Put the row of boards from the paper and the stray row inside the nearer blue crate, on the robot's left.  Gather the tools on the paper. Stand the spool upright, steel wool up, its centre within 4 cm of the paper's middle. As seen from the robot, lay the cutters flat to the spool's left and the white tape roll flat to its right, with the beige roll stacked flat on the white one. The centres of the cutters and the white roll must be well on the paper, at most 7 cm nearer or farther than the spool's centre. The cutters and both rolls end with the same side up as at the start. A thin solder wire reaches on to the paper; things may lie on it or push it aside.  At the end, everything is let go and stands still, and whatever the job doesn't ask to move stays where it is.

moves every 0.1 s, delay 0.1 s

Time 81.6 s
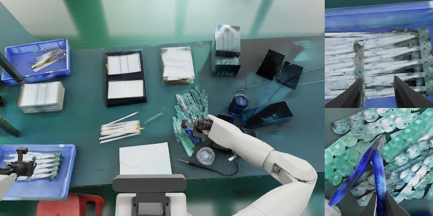C561 R542822385484596523520481596010e624736300 L329810336502588548600501494040e330686232

R463500489494496505490
R462500490494496505490
R463500490494495505490
R463499490494495505490
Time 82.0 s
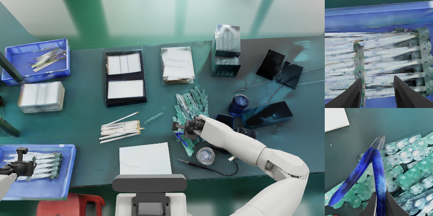C561 R527822380476596514515490598010e619739305 L329810336502588548600501494040e330686232

R464500491494495505490
R464500491494495506490
R463500491494495506490
R463500490493496505490
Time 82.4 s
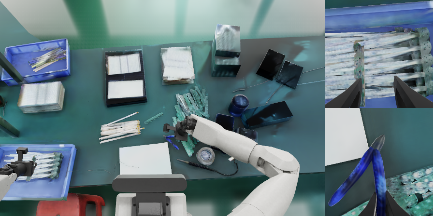C561 R515823377470595505510498599010e614741309 L329810336502588548600501494040e330686232

R463500490494496505490
R462500490494495505490
R463500489494495505490
R463500491495496505490
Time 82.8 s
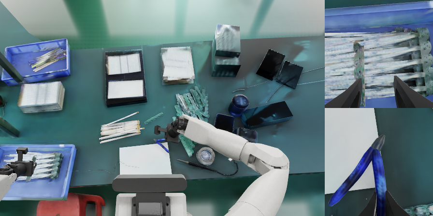C561 R500824372463593494503508600010e605745315 L329810336502588548600501494040e330686232

R463500490495496504490
R462501488495496504490
R462499490496497504490
R462500489497498503490
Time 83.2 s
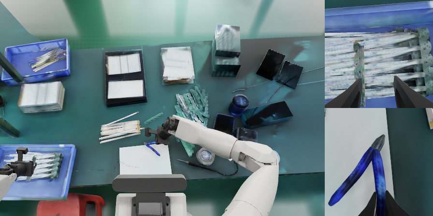C561 R486825367459590486498514599010e597749319 L329810336502588548600501494040e330686232

R463500489498499502490
R464500490
R463500489
R462500489
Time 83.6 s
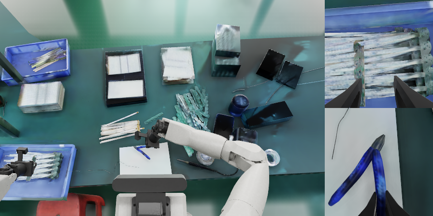C561 R474826363458590484497516599010e589753321 L329810336502588548600501494040e330686232

R463499489
R463501490e473506509
R466504491e474504509
R478503495
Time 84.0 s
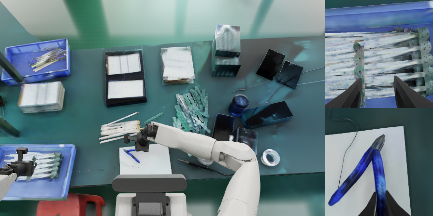C561 R458829358458589484497516599010e579757323 L329810336502588548600501494040e330686232

R484504497
R486506499
R488509500
R489508498
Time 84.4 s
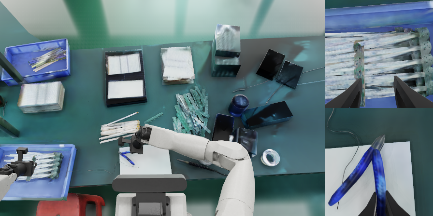C561 R453831357458590485497516599010e573759324 L329810336502588548600501494040e330686232

R491507497
R495506500e494498504
R498506501e496497504
R500506502
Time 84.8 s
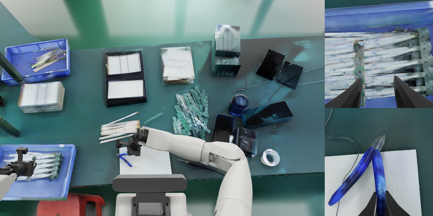C561 R450836354459589483497517598010e570761324 L329810336502588548600501494040e330686232

R498502504
R497502504
R498503504
R499501504500499501517
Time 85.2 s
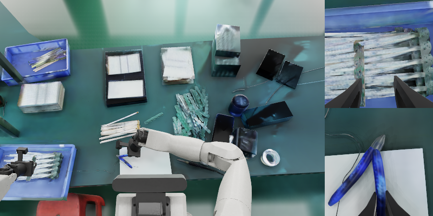C561 R449837354458589483497518598010e569761324 L329810336502588548600501494040e330686232

R500499505500499501517
R501499504501500500515
R501498503
R501498503
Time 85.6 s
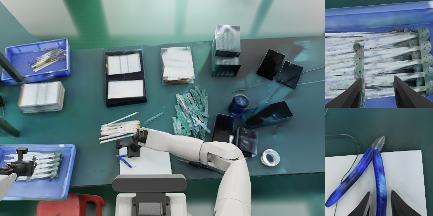C561 R449838355457589483496517598025e569761324 L329810336502588548600501494040e330686232

R501498503
R501499502
hold
hold
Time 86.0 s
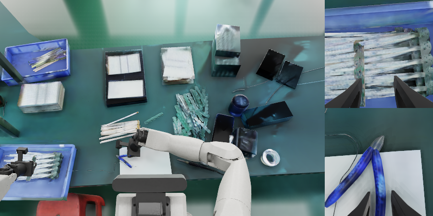C561 R449838355457589483496517598026e569761324 L329810336502588548600501494040e330686232

hold
hold
hold
hold
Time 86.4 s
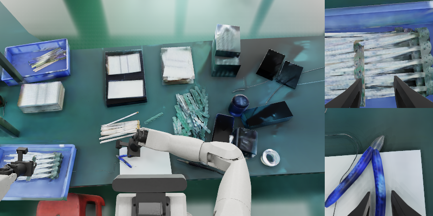C561 R449838355457589483496517598026e569761324 L329810336502588548600501494040e330686232

hold
hold
hold
hold
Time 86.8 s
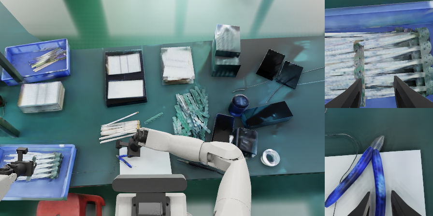C561 R449838355457589483496517598026e569761324 L329810336502588548600501494040e330686232

hold
hold
hold
hold
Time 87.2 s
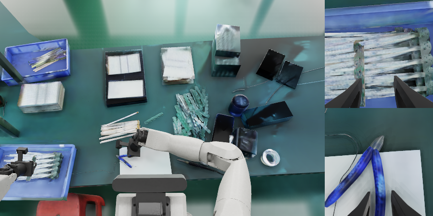C561 R449838355457589483496517598026e569761324 L329810336502588548600501494040e330686232

hold
R501492500
R501483499
R505472499500501500500
R512467501500503500500
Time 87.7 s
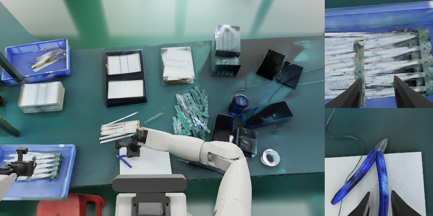C561 R449834354458589483496517598026e570760324 L329810336502588548600501494040e330686232

R524473500501505500514
R533483498501507500514
R540493495501509499509
R543501492500510499500e542495482
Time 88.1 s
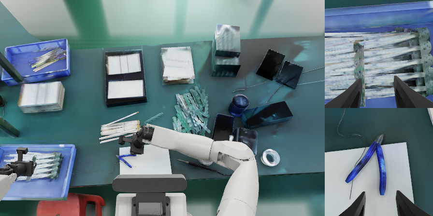C561 R457822356456589489503514599038e580757322 L329810336502588548600501494040e330686232

R541504489499509499500e540493482
R541502491500510499500
R540497498503512500500
R540500493501511500500e537496475
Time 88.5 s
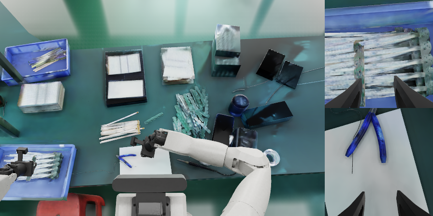C561 R472821354455589497516511598039e595756314 L329810336502588548600501494040e330686232

R542506488500511499500e536492475
R541504489500512499500
R538498495502513500500
R539501492501513500500
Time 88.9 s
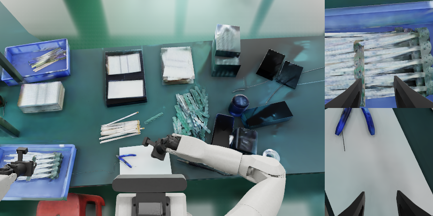C561 R487821353456590507532509594039e608755304 L329810336502588548600501494040e330686232

R540504487500512500500e532486474
R540505487500512500500e532481477
R541501492501513499500
R540494503504514500500
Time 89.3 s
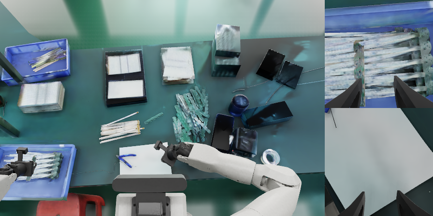C561 R503822349459590517550507586039e621751292 L329810336502588548600501494040e330686232

R538498494502513500500
R540505487500512500500e525481474
R540505486500512500500e524478475
R540500492501512499500
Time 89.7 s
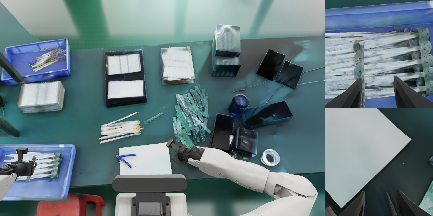C561 R515822347461589525563505578039e629746283 L329810336502588548600501494040e330686232

R540494500504513499500
R539498495502512500500
R539503489500511500500
R540504489500510499500
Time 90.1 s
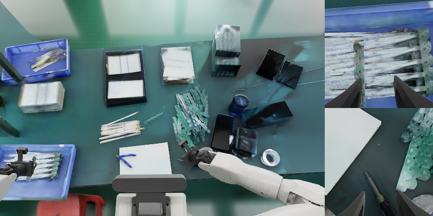C561 R532820347467587536576502565039e637738273 L329810336502588548600501494040e330686232

R539501492501510499500
R536500493501509500500
R525500495500506500500
R521500495500504500500
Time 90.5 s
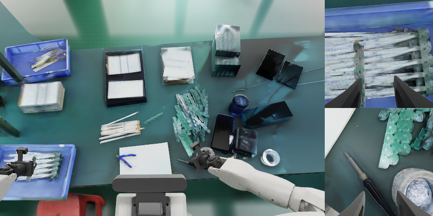C561 R544820345472587540582500557039e641731266 L329810336502588548600501494040e330686232

R517499496500503500500
R516500496500503500500
R516501497500503500500
R512500497
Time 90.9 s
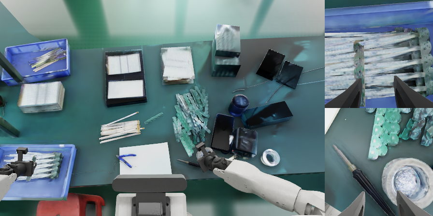C561 R550819344473587542584500554039e644728262 L329810336502588548600501494040e330686232

R509501497500502500500
R509501498
R508501497500502500500
R507500497
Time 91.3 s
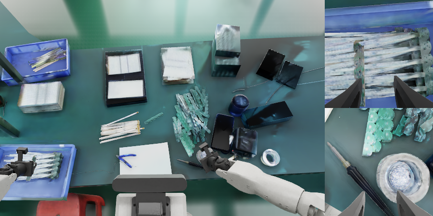C561 R553819344474586543585500552039e645725260 L329810336502588548600501494040e330686232

R506501497
R504501498
R502501498
R502501498
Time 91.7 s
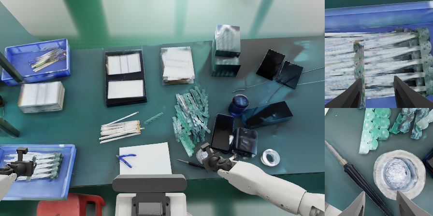C561 R555819343474586543586500552039e645724259 L329810336502588548600501494040e330686232

hold
R501501499
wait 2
R498508502
R495515506500501500500
R494520509
R490521508
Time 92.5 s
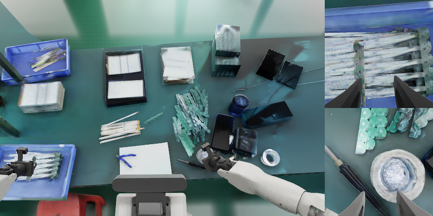C561 R555823345475587544587500550039e644727261 L329810336502588548600501494040e330686232

R491518507
R494514507
R495511506
R496510504
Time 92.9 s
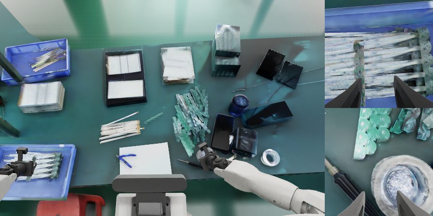C561 R553828348475587543587500550039e642731264 L329810336502588548600501494040e330686232

R496509503
R496506502
R497505502
R497506503
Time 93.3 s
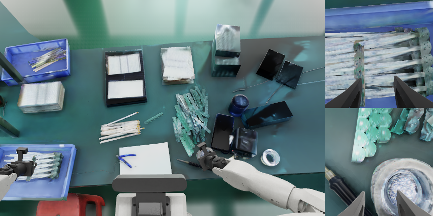C561 R552831349475587543587500550039e641734265 L329810336502588548600501494040e330686232

R497508503
R497506502
R497502500500500500460
R498501500500501500460
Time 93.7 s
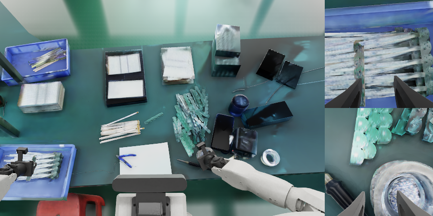C561 R552833350475587543587500550025e640735266 L329810336502588548600501494040e330686232

R499500500500500500475
R498501499499500501480
R498501500499500500480
R498500499500500500480
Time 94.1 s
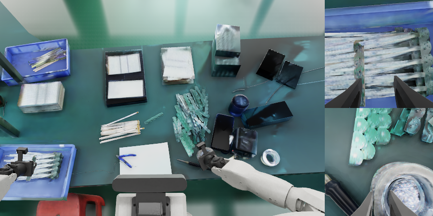C561 R552833350476586544587499550021e640735266 L329810336502588548600501494040e330686232

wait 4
R499493500
R500486500
R492477499
R486472501
R475476502501499500490
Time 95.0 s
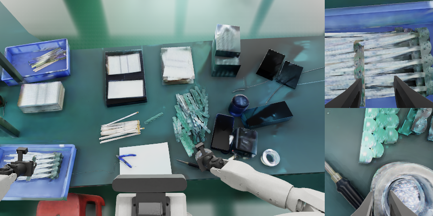C561 R549829347475587542587501550020e640735266 L329810336502588548600501494040e330686232

R468482502501498500490
R462491499501496501490
R458494497500495501490
R461496498501495500490
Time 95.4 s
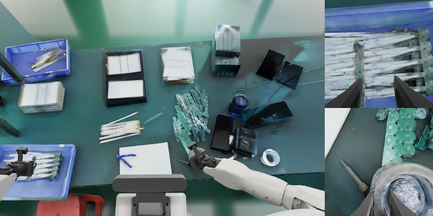C561 R535824347474587541585501553020e637740271 L329810336502588548600501494040e330686232

R461496499501494500490e483524513
R460496498500494501490e482524513
R462497498501494500490
R461500494500494500490
